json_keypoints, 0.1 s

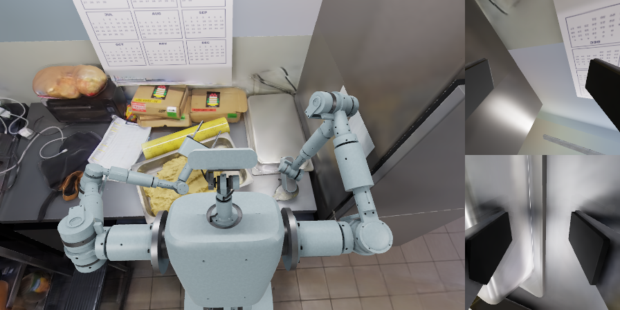R 453 -280 34, 49 4 -87, -87 -6 -50, 55. L 590 69 235, 83 -47 30, 37 86 35, 88. Camera -198 -9 1271, 52 -2 -85, -2 -100 1
{"right": {"points": [393.7, -285.4, 137.9, 485.3, -278.0, 52.2, 420.4, -282.7, 15.1]}, "left": {"points": [490.5, 126.1, 198.8, 609.7, 115.7, 253.5, 570.1, 22.8, 216.0]}}

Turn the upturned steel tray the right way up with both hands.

{"right": {"points": [396.7, -285.0, 138.5, 489.0, -277.2, 52.8, 421.0, -282.2, 14.7]}, "left": {"points": [490.6, 126.1, 198.8, 609.6, 115.5, 253.6, 570.1, 22.8, 215.9]}}
